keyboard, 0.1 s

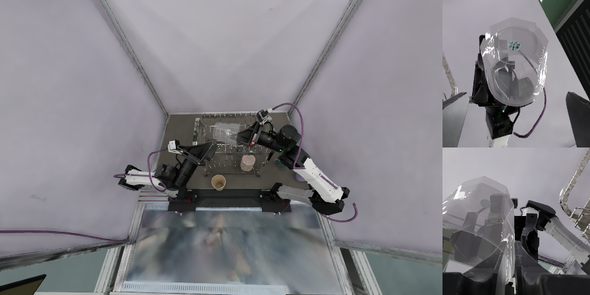R 35 454 313, -91 -14 38, 2 92 40, 8. L -51 443 266, 52 -40 76, -11 -91 -40, 92. Camera 960, -3 87 50, 100 3 0

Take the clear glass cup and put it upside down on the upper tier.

R> x8
